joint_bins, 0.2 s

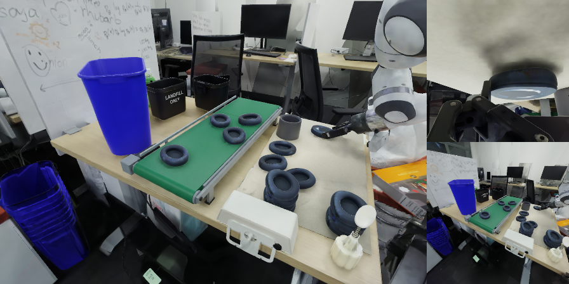R joints 5 57 -46 -112 127 118 -130, 593 -352 23, 77 9 -63, -11 99 1, 89. Camera 180 481 465, 72 -45 -53, -53 -85 0

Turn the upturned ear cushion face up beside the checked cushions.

128 128 127 128 127 128 127 255
